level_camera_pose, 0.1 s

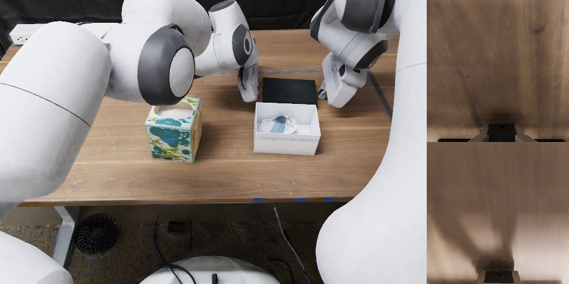R 315 678 777, -37 93 4, -11 0 -99, 0. L 118 678 798, 37 93 -5, 11 1 99, 0. Camera 695, -1 76 66, 100 2 0
R579670444463593504489500401000 L529670450537593495511501599000

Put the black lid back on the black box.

R575670444463593504489500401000 L534670449537593495511501599000
